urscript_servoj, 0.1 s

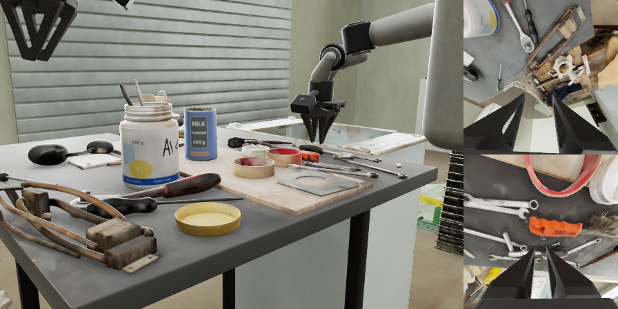R joints -18 45 -32 -97 -46 5 -75, 468 -240 50, 5 -1 -100, 94 34 4, 19. L joints -91 68 -105 -94 -9 -4 -53, 373 362 237, 7 16 -98, -90 43 0, 48. Camera -194 450 221, 81 -55 -22, -56 -83 0
servoj([-0.3214, 0.7860, -0.5622, -1.6943, -0.8100, 0.0869, -1.3045]) # right
rq_move(200) # right
servoj([-1.5909, 1.1804, -1.8292, -1.6455, -0.1571, -0.0632, -0.9325]) # left
rq_move(118) # left

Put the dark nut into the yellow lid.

servoj([-0.3172, 0.7685, -0.5565, -1.6677, -0.8228, 0.0729, -1.2943]) # right
rq_move(198) # right
rq_move(114) # left
